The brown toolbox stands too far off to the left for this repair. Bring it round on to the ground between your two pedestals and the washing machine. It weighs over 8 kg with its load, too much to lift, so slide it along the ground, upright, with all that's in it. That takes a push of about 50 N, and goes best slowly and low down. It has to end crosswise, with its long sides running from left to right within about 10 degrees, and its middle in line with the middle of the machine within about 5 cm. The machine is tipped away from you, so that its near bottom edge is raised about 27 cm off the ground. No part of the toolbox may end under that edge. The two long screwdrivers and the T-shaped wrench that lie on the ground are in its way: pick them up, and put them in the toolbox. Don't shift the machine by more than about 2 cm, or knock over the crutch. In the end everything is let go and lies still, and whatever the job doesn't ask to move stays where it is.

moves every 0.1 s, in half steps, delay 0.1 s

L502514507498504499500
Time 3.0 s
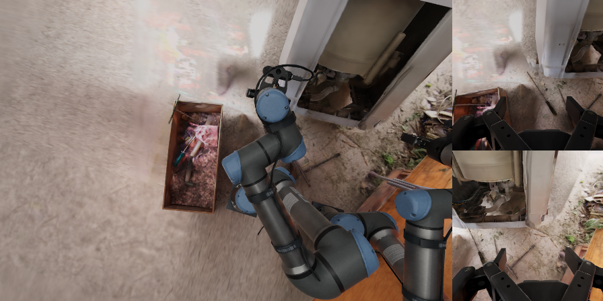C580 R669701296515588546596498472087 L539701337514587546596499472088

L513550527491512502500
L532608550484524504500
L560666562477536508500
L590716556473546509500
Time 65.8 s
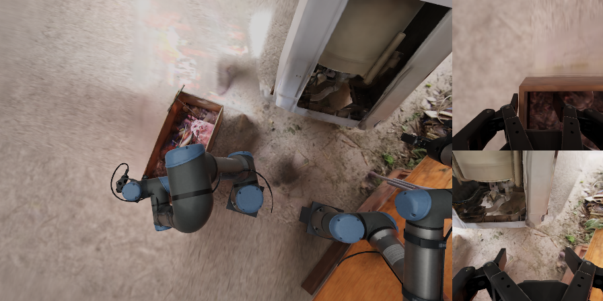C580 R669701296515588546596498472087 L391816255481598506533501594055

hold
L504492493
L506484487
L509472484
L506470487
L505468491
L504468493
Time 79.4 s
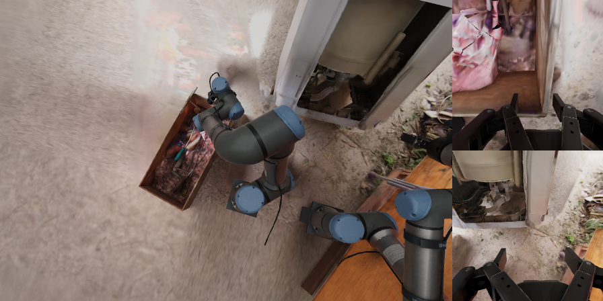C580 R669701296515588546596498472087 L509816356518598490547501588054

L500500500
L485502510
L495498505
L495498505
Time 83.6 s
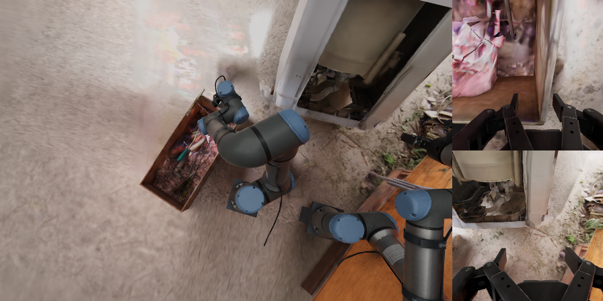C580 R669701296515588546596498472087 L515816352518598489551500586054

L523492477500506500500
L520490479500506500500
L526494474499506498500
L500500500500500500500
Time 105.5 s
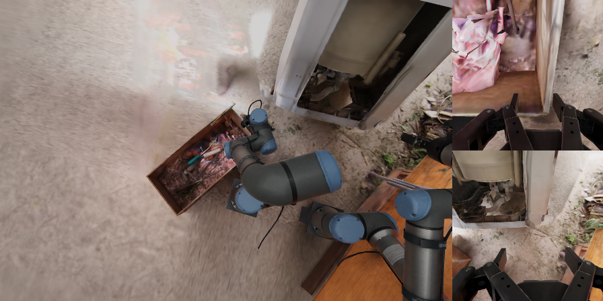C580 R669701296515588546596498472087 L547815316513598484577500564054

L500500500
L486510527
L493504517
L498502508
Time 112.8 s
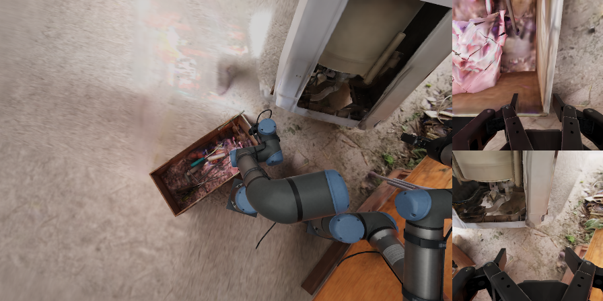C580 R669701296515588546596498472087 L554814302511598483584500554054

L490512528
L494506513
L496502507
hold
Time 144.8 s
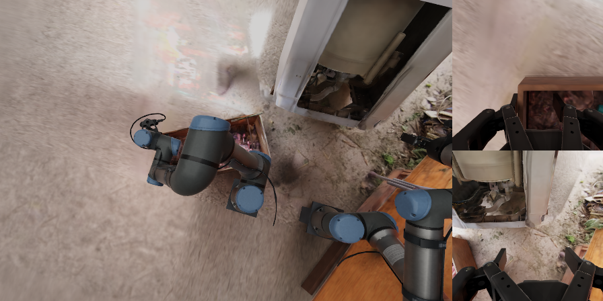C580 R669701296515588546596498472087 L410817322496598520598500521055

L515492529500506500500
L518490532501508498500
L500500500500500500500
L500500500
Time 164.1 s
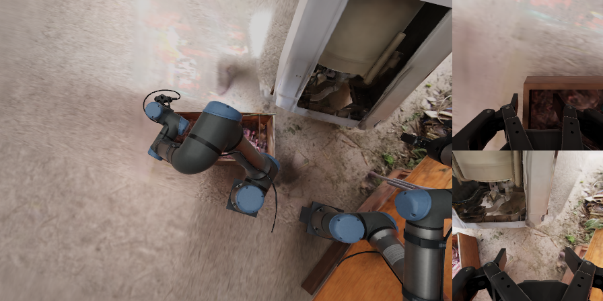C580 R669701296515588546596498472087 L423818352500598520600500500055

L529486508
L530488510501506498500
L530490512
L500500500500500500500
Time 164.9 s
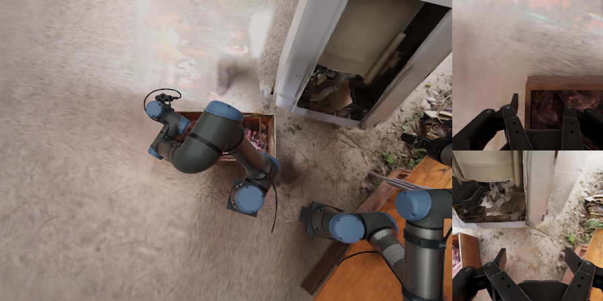C580 R669701296515588546596498472087 L424818353500598520600500499054

hold
L510498503
L522494504
L529490506501502498500
L529488508
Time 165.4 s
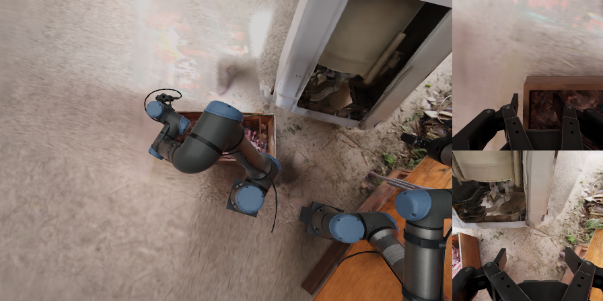C580 R669701296515588546596498472087 L425818353500598520600500499054

L528488510501504498500
L530490510500504500500
L500500500500500500500
L500500500
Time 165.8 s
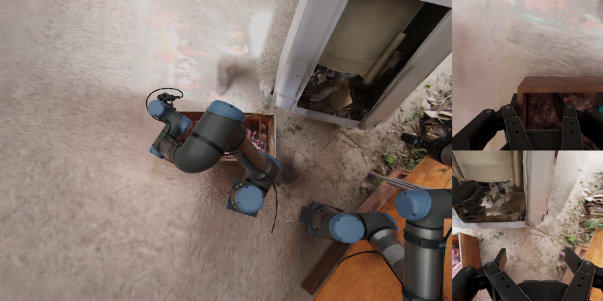C580 R669701296515588546596498472087 L428817355501598521600500497055

L480514497
L473510493
L475510493
L504500501500502500500
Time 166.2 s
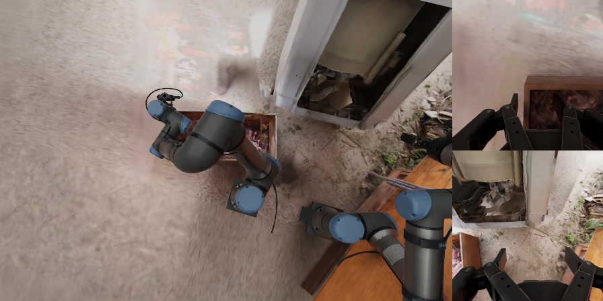C580 R669701296515588546596498472087 L426818354500598520600500498055

L523496506
L533492509501504498500
L530488510500504500500
L530490510500506500500
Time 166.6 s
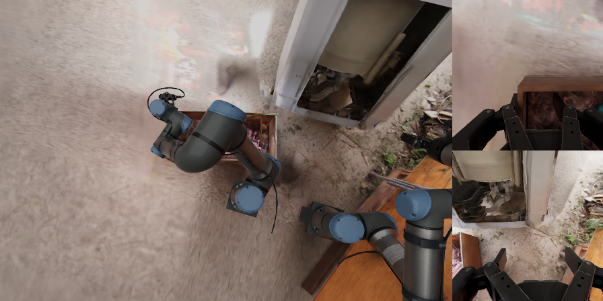C580 R669701296515588546596498472087 L429817355501598520600500497055

L500500500500500500500
L500500500
hold
L496502501
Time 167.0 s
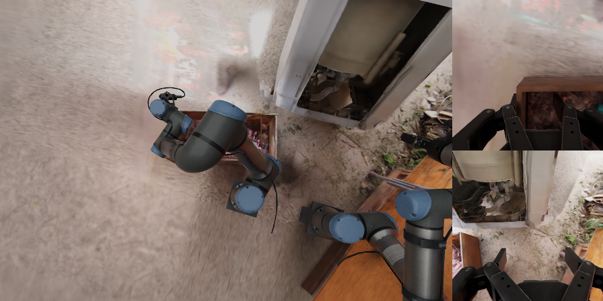C580 R669701296515588546596498472087 L429817355501598520600500496055

hold
L510494503
L521490506
L531486508500502500500
L500500500500500500500
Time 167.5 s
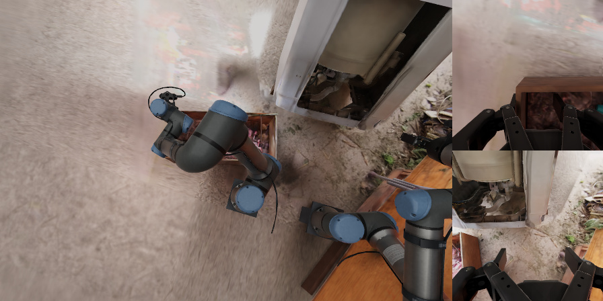C580 R669701296515588546596498472087 L429817355501598520600500497055

L500500500
L505498504
L495504503
hold
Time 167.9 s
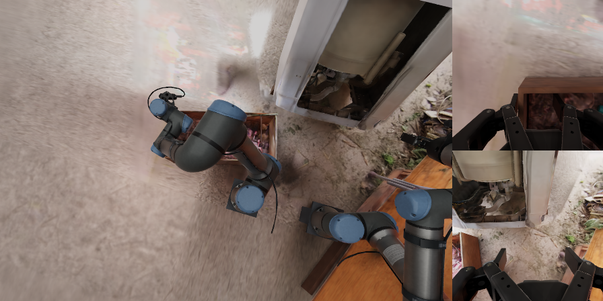C580 R669701296515588546596498472087 L429818356501598520600500497055

hold
L510494501
L519488499500502500500
L528486504
L531488507501504498500
L500500500500500500500
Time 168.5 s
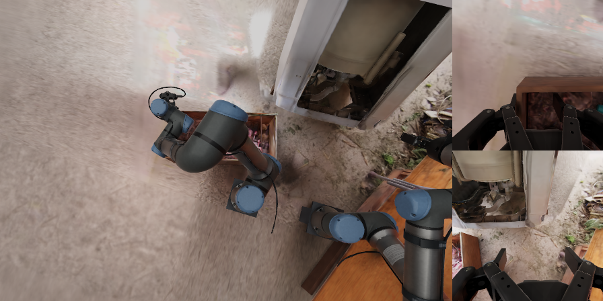C580 R669701296515588546596498472087 L429817356500598520600501496055

L500500500
L483508493
L491502495
L492502498
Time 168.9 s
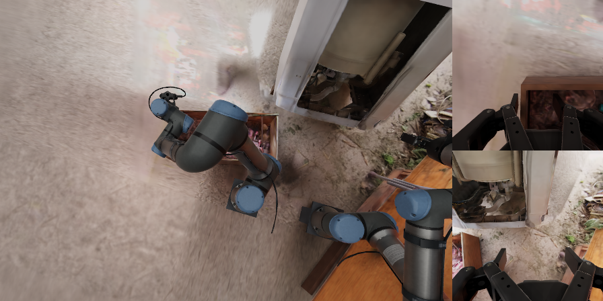C580 R669701296515588546596498472087 L429817356500598520600501496054

L512498503
L521498506501502498500
L531494508501504498500
L530490510
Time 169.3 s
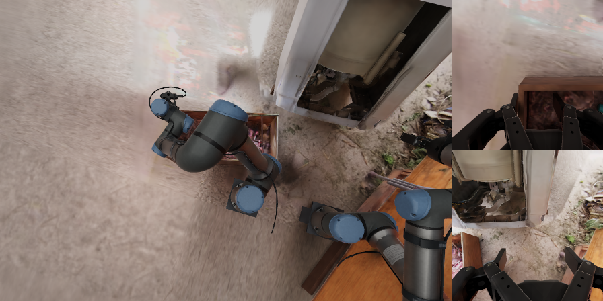C580 R669701296515588546596498472087 L430817356501598520600500496054

L533488509500504500500
L500500500500500500500
L500500500
L493504496
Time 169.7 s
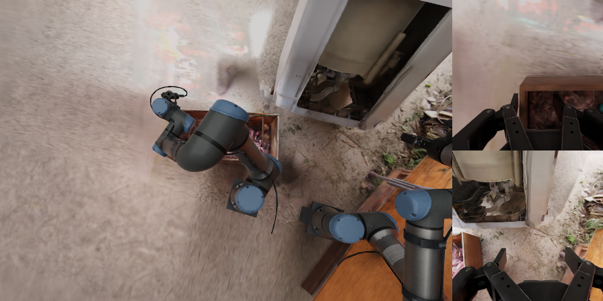C580 R669701296515588546596498472087 L431817357501598521600501495054

L488502497
L492502498
hold
L512496503
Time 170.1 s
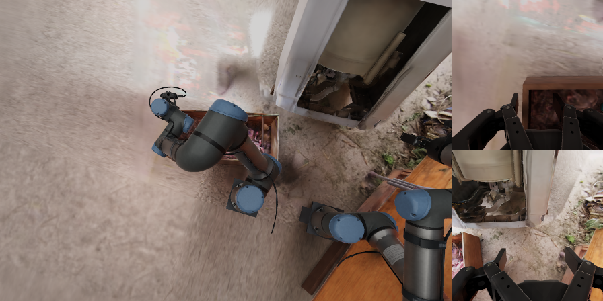C580 R669701296515588546596498472087 L430818356501598521600501495054

L521494506499502498500
L531490508
L529490506501504498500
L533488507
L500500500500500500500
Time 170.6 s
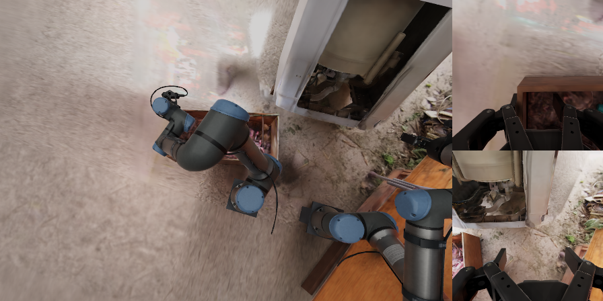C580 R669701296515588546596498472087 L432817357501598520600500494055

L500500500
L491504493
L488504497
L492502498
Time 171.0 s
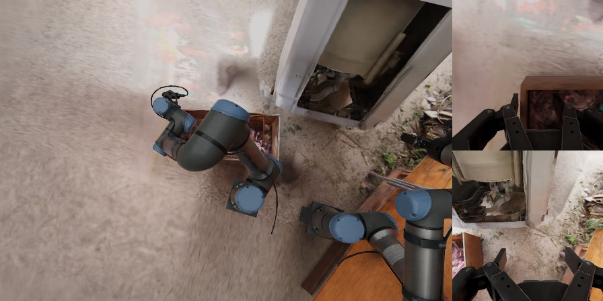C580 R669701296515588546596498472087 L432817357501598520600500495054

L512498503
L521496508
L531492508500502500500
L529490508502504501500
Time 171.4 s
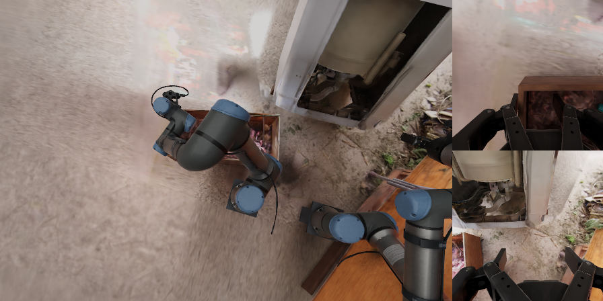C580 R669701296515588546596498472087 L433817357501598520600500494055

L533488507
L500500500500500500500
L500500500
L481510495
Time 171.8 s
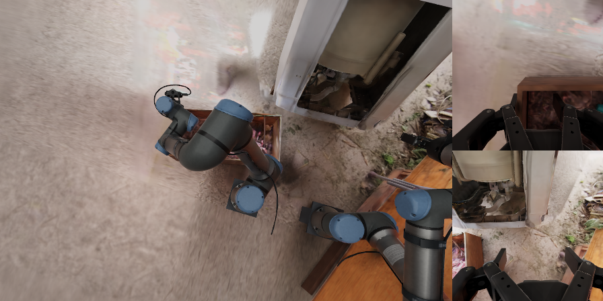C580 R669701296515588546596498472087 L435816358501598521600501494055

L489512495
L492502498
L512498503500502500500
L523496506501504498500
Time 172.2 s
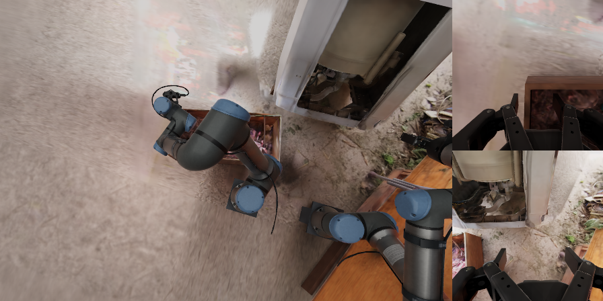C580 R669701296515588546596498472087 L433818358501598520600500494054

L531492507
L530488504
L532488503500502500500
L500500500500500500500
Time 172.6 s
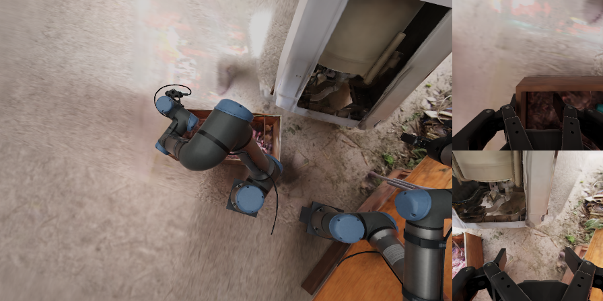C580 R669701296515588546596498472087 L436817358501598520600500493055

L500500500
hold
L495502503
hold
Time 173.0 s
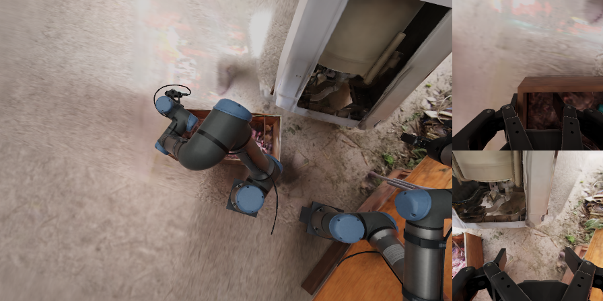C580 R669701296515588546596498472087 L435817359501598520600500493055

hold
L513496499
L523492500501502498500
L532488503
L500500500500500500500
L500500500
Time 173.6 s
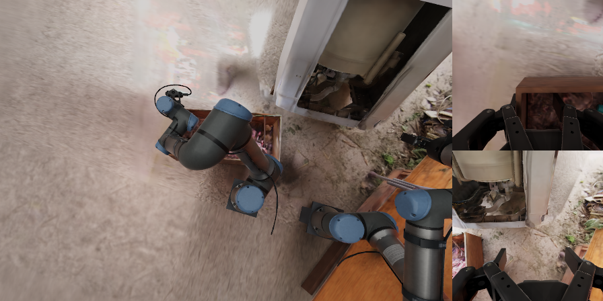C580 R669701296515588546596498472087 L436818359501598520600500493055

L486506496
L488504499
L492502500
L512498503501500498500
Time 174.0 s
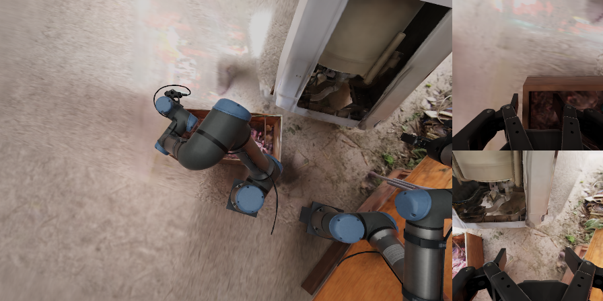C580 R669701296515588546596498472087 L435818359501598520600501493054

L522494504501502496500
L532490505
L532488505500504500500
L534488503
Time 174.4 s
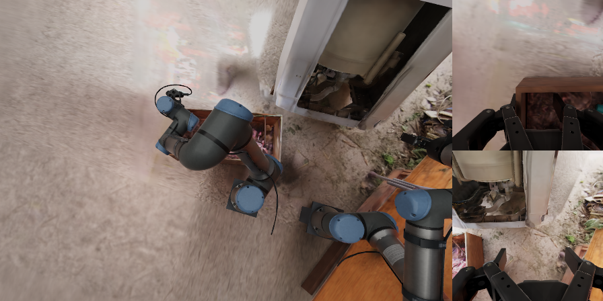C580 R669701296515588546596498472087 L437817359502598521600500492055

L500500500500500500500
L500500500
L492506498
L494502500
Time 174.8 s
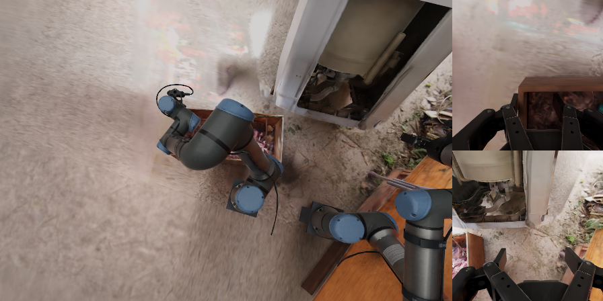C580 R669701296515588546596498472087 L438817359502598521600500492054

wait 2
L512498501
L522496502498502499500
L531492502
L529490502500504500500
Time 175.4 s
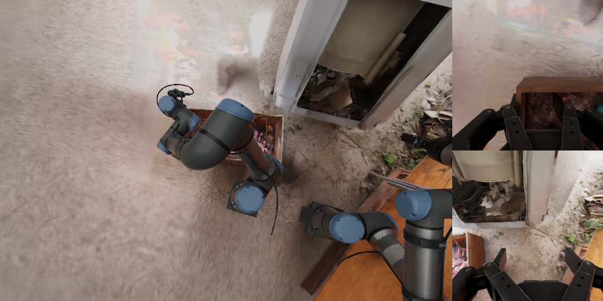C580 R669701296515588546596498472087 L439817359502598520600500492055

L500500500500500500500
L500500500
hold
L493502502
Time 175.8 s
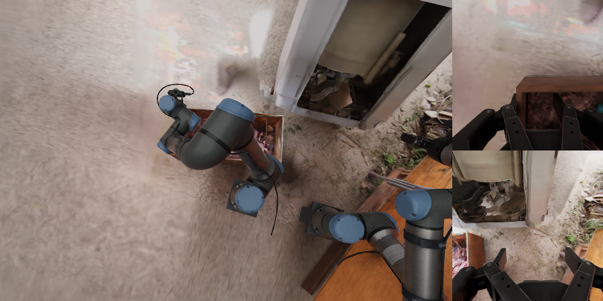C580 R669701296515588546596498472087 L439817359502598520600500492055

hold
L508494500
L518490501
L529486502502502499500
L531488502
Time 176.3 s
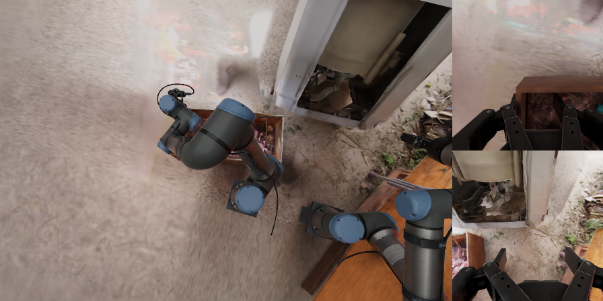C580 R669701296515588546596498472087 L439817359501598520600500492055

L500500500500500500500
L500500500
L478514498
L482510499
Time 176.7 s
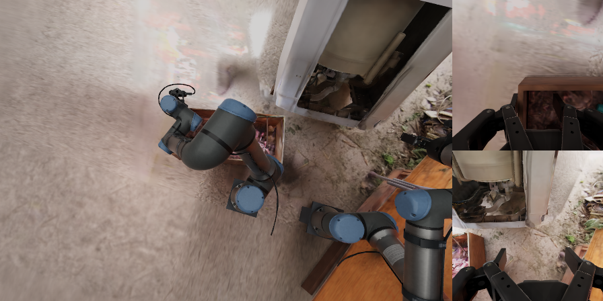C580 R669701296515588546596498472087 L440817360501598520600500492055

L492502498
L512496501
L524494504501502498500
L532490505
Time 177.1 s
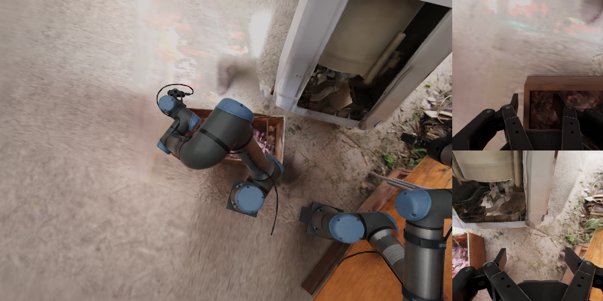C580 R669701296515588546596498472087 L439818360501598520600500492055

L531490502501504498500
L532488498
L500500500500500500500
L500500500
